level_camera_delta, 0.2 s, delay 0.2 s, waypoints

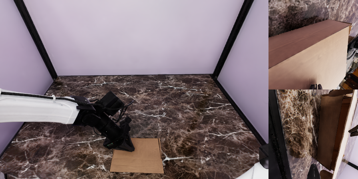R 15 515 135, -4 70 71, 1 -71 70, 0. L -19 505 252, 64 73 -24, 75 -66 -4, 0. Camera 580, -1 65 76, 100 1 0

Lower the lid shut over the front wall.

R497486493495501504500 L502507503504497501500
